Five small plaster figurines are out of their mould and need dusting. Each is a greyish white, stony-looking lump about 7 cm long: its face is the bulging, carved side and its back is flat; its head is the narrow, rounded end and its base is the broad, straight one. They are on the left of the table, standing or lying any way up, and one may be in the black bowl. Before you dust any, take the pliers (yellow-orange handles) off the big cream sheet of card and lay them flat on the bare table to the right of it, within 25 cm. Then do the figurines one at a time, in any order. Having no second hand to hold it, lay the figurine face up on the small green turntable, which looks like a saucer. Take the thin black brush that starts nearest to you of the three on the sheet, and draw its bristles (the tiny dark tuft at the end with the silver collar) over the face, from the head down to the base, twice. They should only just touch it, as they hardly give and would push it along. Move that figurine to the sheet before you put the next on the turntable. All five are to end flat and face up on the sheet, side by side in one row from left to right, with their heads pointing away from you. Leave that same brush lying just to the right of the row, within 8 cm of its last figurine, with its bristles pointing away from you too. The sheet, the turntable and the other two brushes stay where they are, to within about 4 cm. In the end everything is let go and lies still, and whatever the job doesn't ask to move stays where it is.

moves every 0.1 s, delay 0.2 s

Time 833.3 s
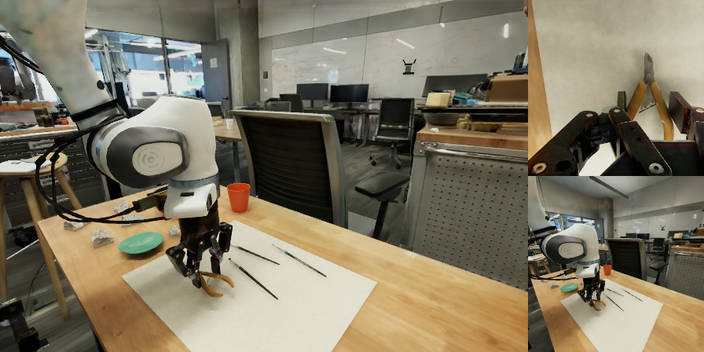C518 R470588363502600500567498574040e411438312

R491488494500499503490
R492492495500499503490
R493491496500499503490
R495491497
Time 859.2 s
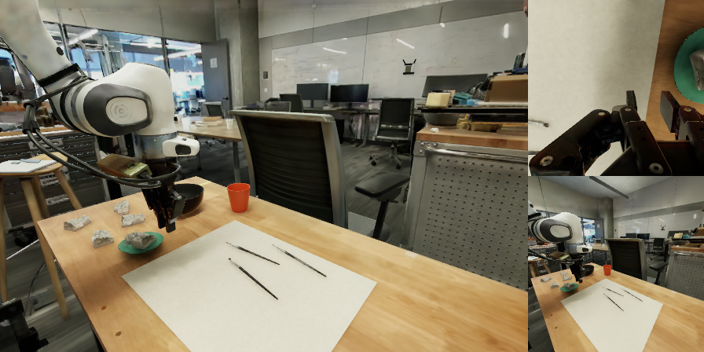C518 R442577389498600500419498558025e393433317

R505501498500496499500
R504500499
hold
hold
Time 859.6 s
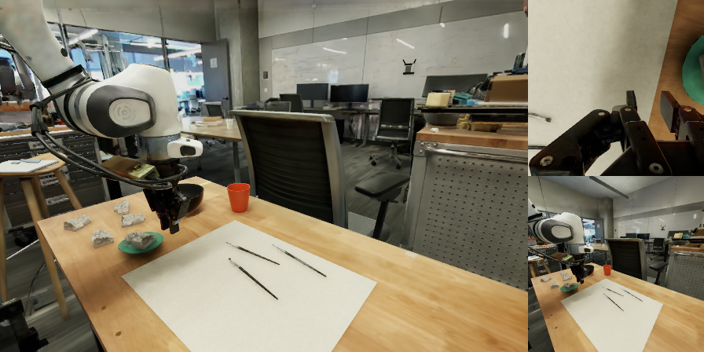C518 R443578389498600500416498555025e394433318

R512502495500491499500
R523504489500483499500
R534507485500478499500
R539508483500475499500
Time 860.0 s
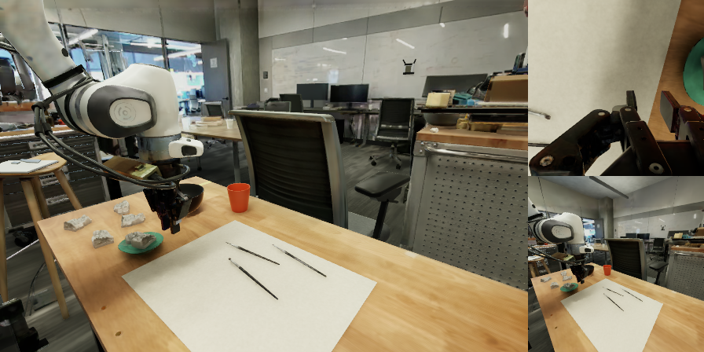C518 R444578388498600501414498550025e395434318

R540509483500474499500
R538510485500473499500
R537510486500473499500
R537510487500473499500
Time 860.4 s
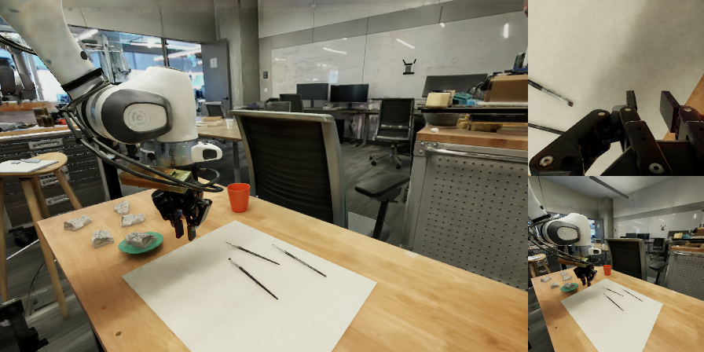C518 R457580381498600501403498524025e400435317

R537509487500472498500
R538509486499472498500
R538509486499472499500
R538509486499472499500
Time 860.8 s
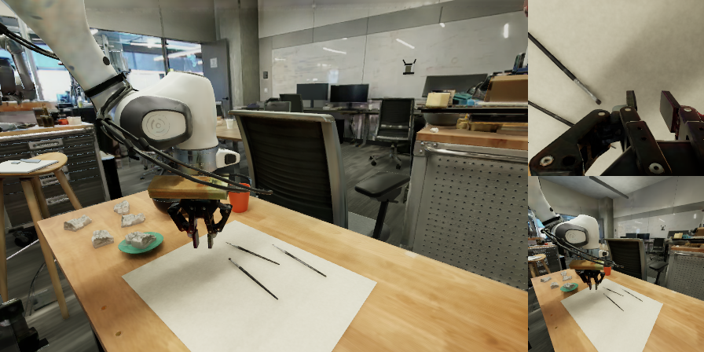C518 R468583376499600501400499497025e406438317

R538509486499473499500
R537509485499473500500
R537509485499472500500
R537509485499472500500
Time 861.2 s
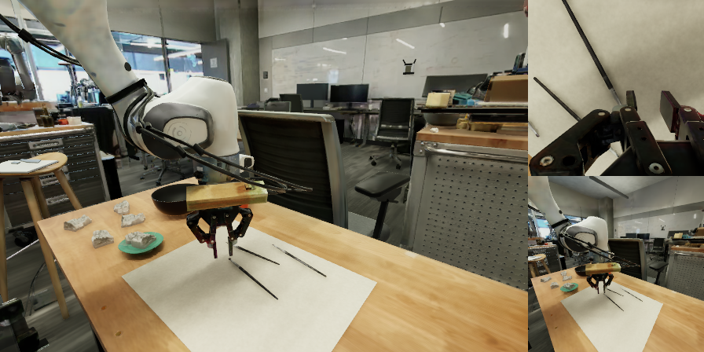C518 R479585371500600501405500469025e412441316

R535509485499473500500
R532508486498475500500
R524506489498480501500
R514510494498487501500
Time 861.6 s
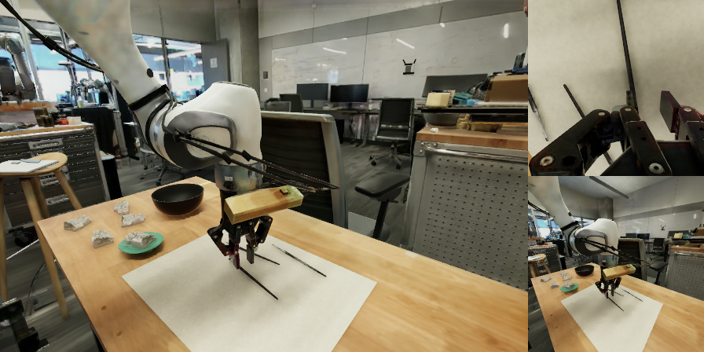C518 R490588366501600502417502445025e419444315

R505513498498493502500
R500513499498497501500
R498513500498498501500
R499511499
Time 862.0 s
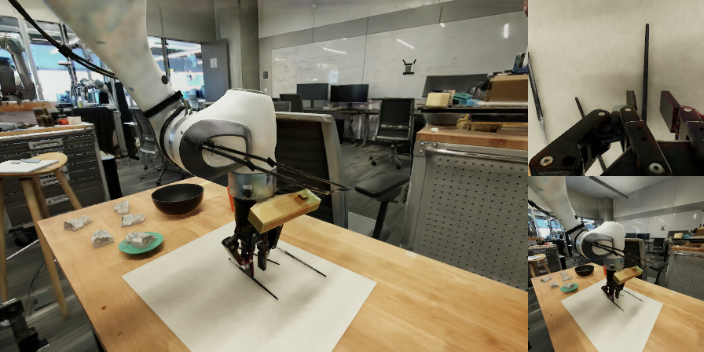C518 R494591365500600502422501437025e423447314

R501508499
R502507499
R502506500
R502506500
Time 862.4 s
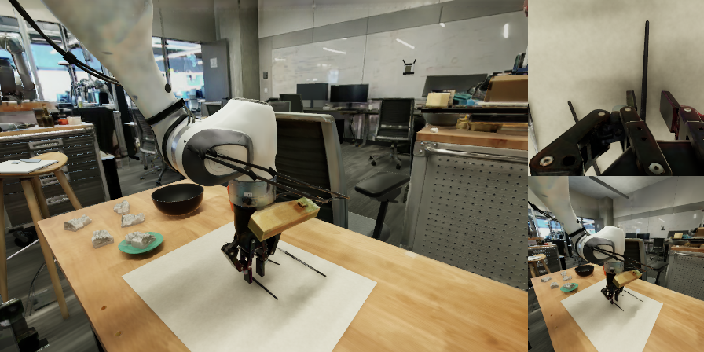C518 R493594365499600501423500436025e424449315

R502505499
R502504499
R502503499
R502503499
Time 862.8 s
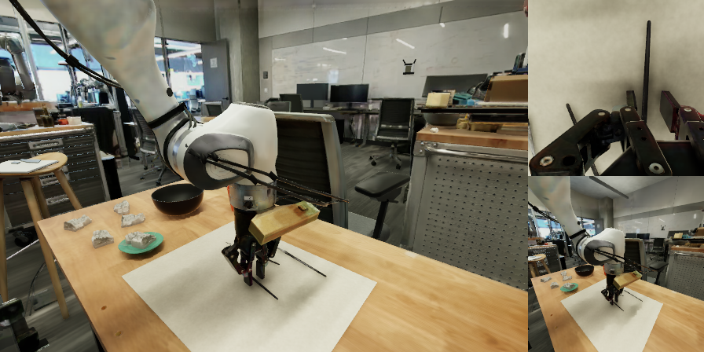C518 R493595365498600501423499436025e425450316

R502502499
R502502499
R502502499
R502502499
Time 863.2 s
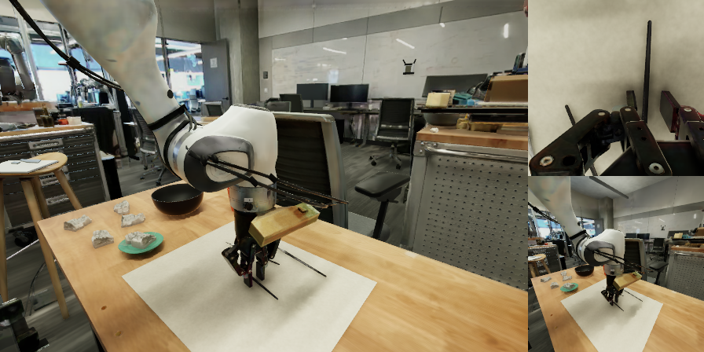C518 R493596365498600501423500436025e425450316

R502502499
R502502499
R502502499
R501502499
R501502499
R501502499
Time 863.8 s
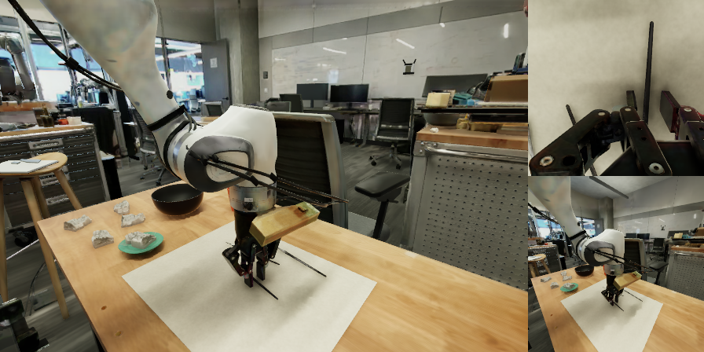C518 R494596365499600501424500435025e425450316

R501502499
R500502499
R500502499
R500502499
R500502499
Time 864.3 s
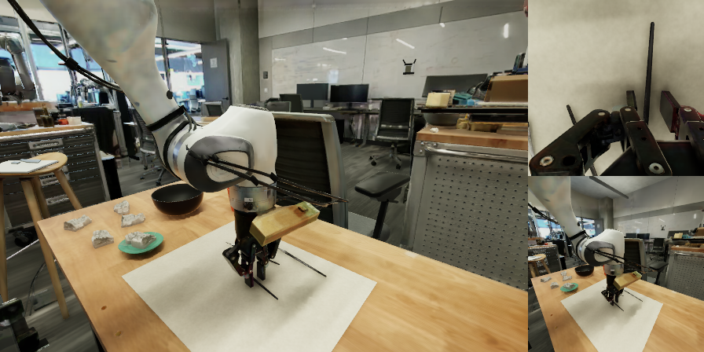C518 R494596365500600501424500435025e425450316

R500502499
R500500499
R500498499
hold
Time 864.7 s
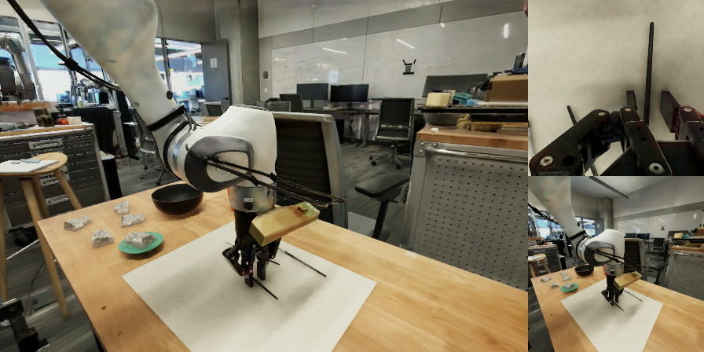C518 R494596365500600501423500436025e425450316

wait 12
R500498499499500500476
R500498499499500500476
R499499500500500500479
R497496501500500501489
R496496502
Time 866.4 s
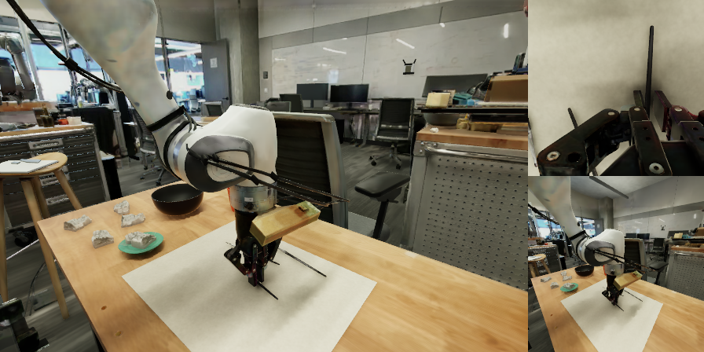C518 R495596364500600500423500436008e425450316

R496496502
R496496502
R496496502
R496496502
R496496502
R496496502
R494482503
R493468502
R483461504500498500497
R474459506500496499497
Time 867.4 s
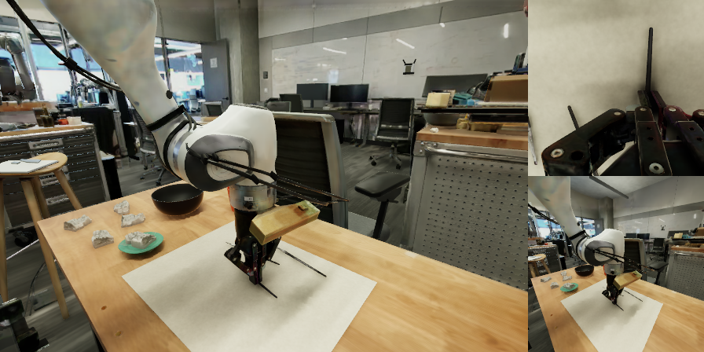C518 R494594365500600500424500436004e424449316

R460468507499494499497
R451478507499493499497
R447485506498493499497
R448488506498493498497
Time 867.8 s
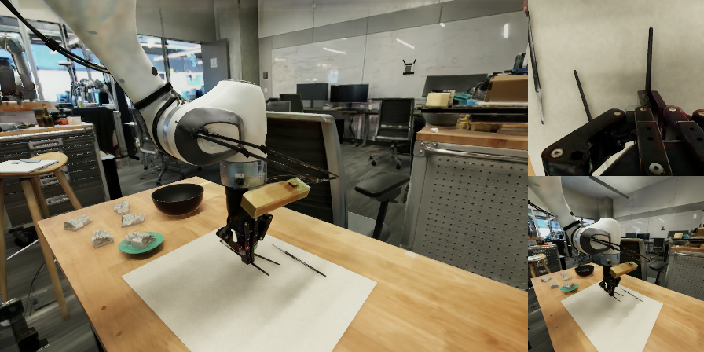C518 R487585370500600500427500432004e418443314

R451489506499493498497
R453488507500493497497
R455488507500492496497
R456487508501492496497
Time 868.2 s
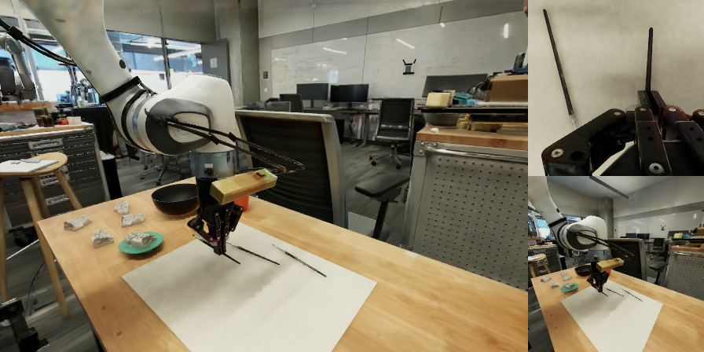C518 R471583374499600498433498426004e410439314

R455488509501492496497
R455488509501493496497
R456488510501493496497
R456488510502493496497
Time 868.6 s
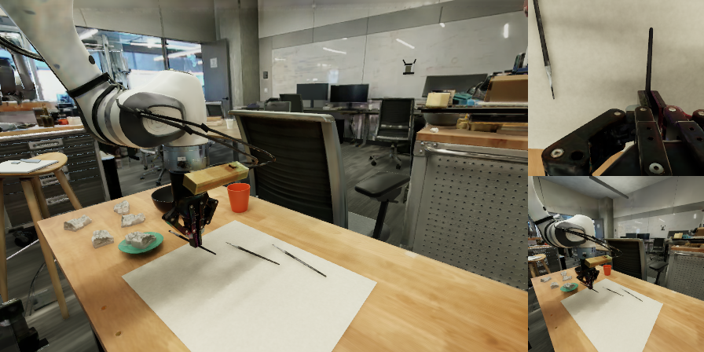C518 R457581379501600496439498421004e404436314

R457487511502492496497
R457487510502492496497
R458487511502492496497
R458488511502493496497
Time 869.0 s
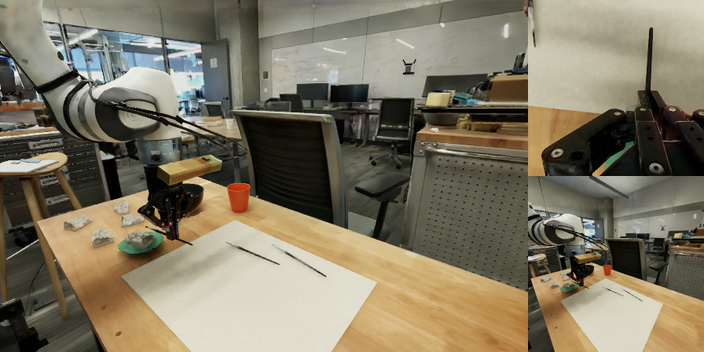C518 R444579383502600496446498416004e398433314

R458488511501493496497
R457488511501493496497
R471490506501495497497
R474491505501495498497
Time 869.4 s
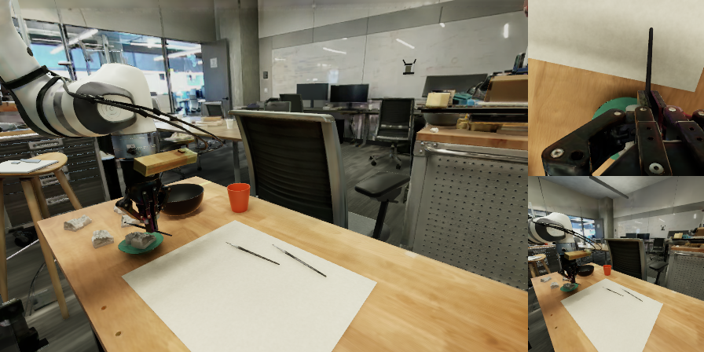C518 R430577388504600496452498412004e393431313

R478491503501495498497
R478491504500496498497
R483492502500497498497
R485492501500497498497
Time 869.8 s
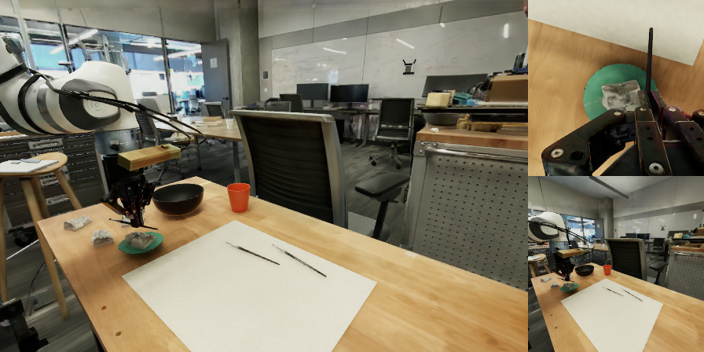C518 R423575391505600496457499410004e390430313

R487493500500497498497
R488493499500498498497
R489493499
R490493499500498498497
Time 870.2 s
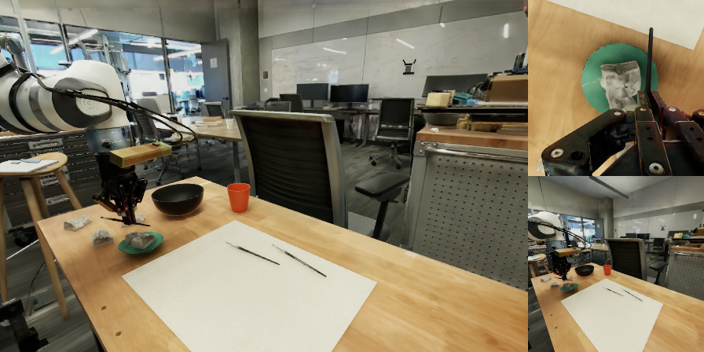C518 R417575393505600497460499408004e388430313

R492493498
R492493498
R492493498500498498497
R494493498
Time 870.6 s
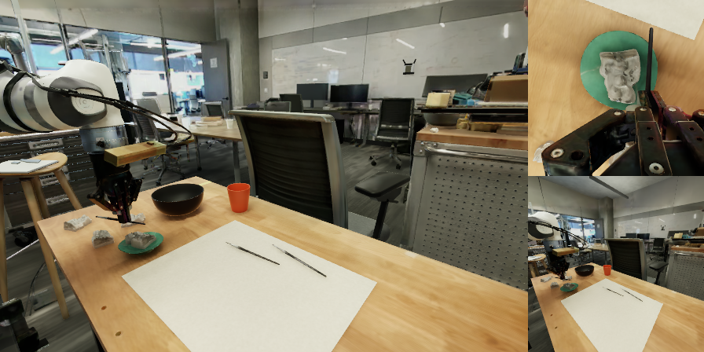C518 R414574394506600497461499408004e387430313

R497494497
R499494496
R501494495
R501495495
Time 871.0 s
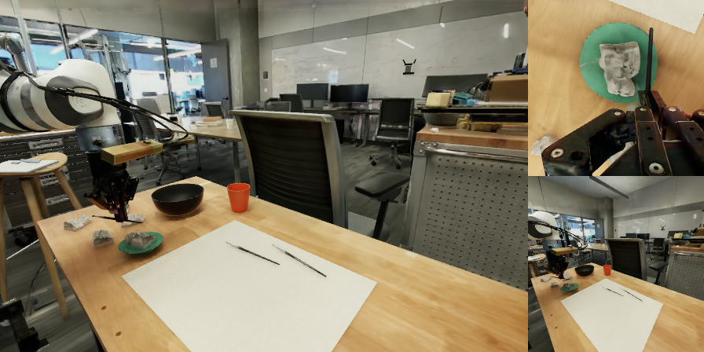C518 R413574395506600497463499407004e386430313

R501495496
R501495496
R500496497
R500497498
hold
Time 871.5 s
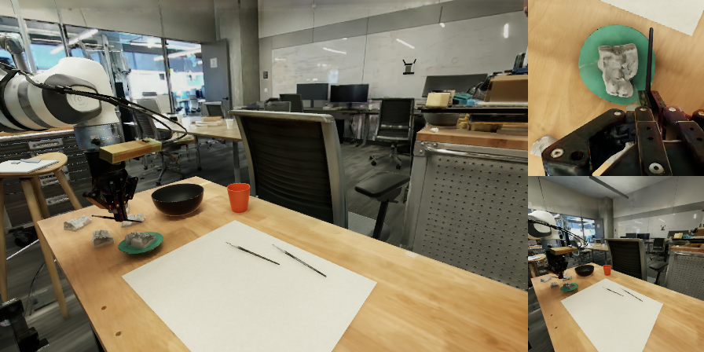C518 R413573394507600497463500407004e385429312

hold
hold
R500502501
R500502501
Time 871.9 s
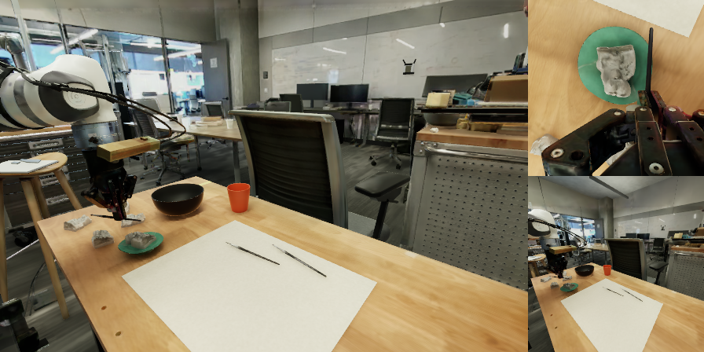C518 R413572393508600497463500407004e384429311

R500502501
R500502501
R500502501
R500502501
R506495501497501494497
R513489501495501487497
R518482502493500482497
R520476504493500480497
R521473504493501479497
R522472503493501479497
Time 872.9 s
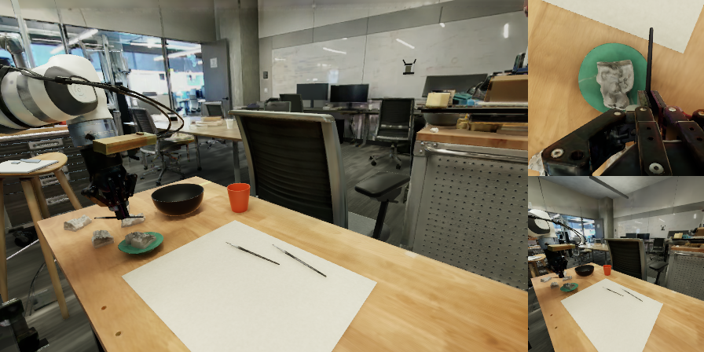C518 R417569392523597490463499407004e384429311

R523473503493501479497
R522474503492500479497
R522476503492500479497
R520479504492500480497
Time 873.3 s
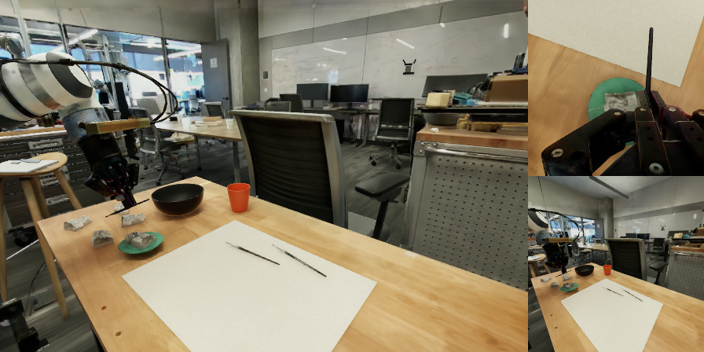C518 R423561391544588482463500407004e382429312

R516496505493501483497
R513512505494501487497
R508518506496501492497
R504524506497501497497
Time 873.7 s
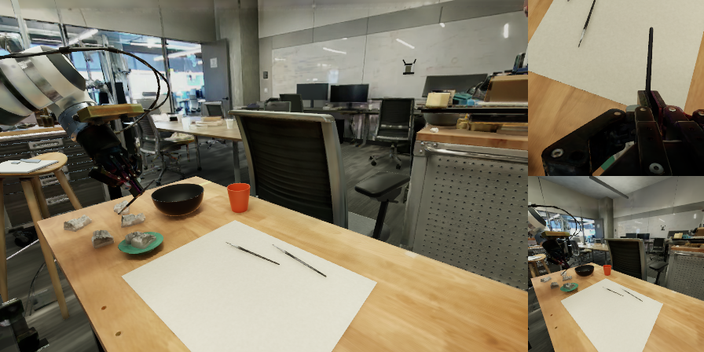C518 R429556391561576476463501407004e382430315

R502523506
R501518505
R501516505
R500514505
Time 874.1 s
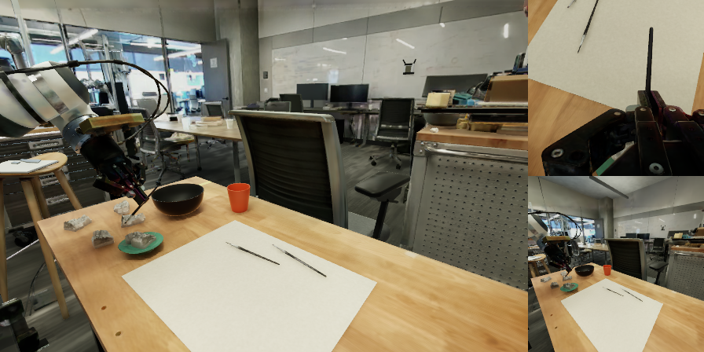C518 R430561391563573474462500408004e384432320

R499513505
R499513505
R499514505
R499514505
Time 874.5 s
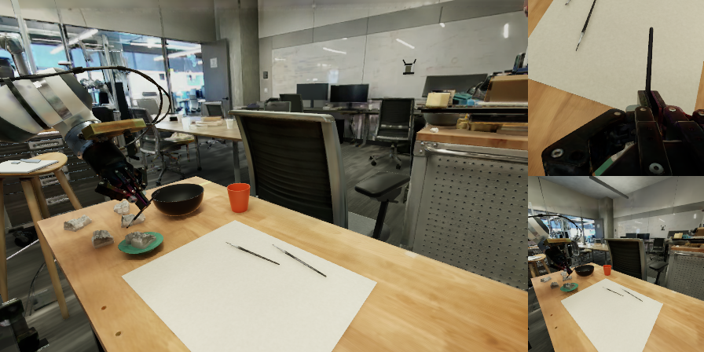C518 R430564391563573474462500408004e385433322

R499514505
R499512505
R499510506
R498508506
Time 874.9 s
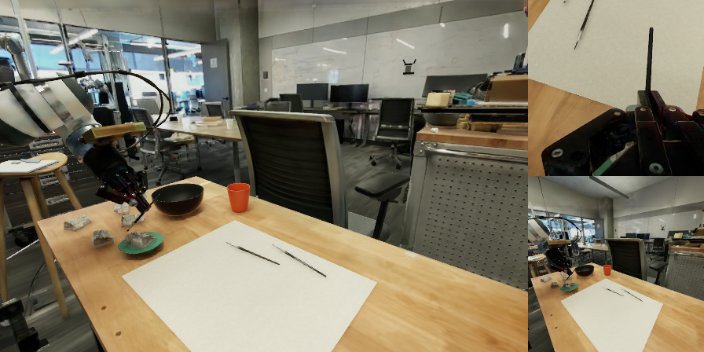C518 R431565391564572473461500408004e385434323

R498507506
R498507506
R498507505
R499506505
R499505504
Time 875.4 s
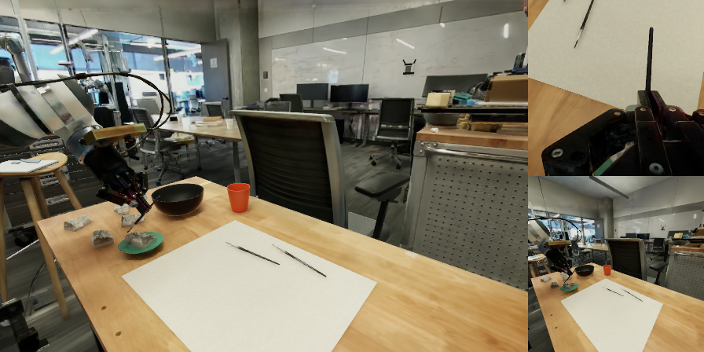C518 R430566391564572473461500408004e386435324

R499504503
R499502502
hold
hold
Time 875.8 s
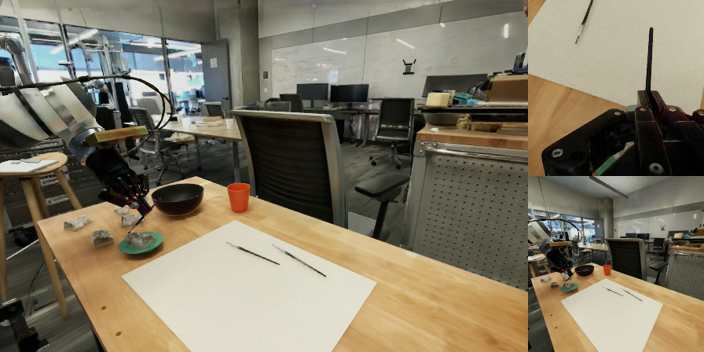C518 R430568392563573473461500408004e386435325

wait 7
R502497499500499499497
R504496499499498498497
R505495498499498497497
R506495497499498497497
R508495496499499497497
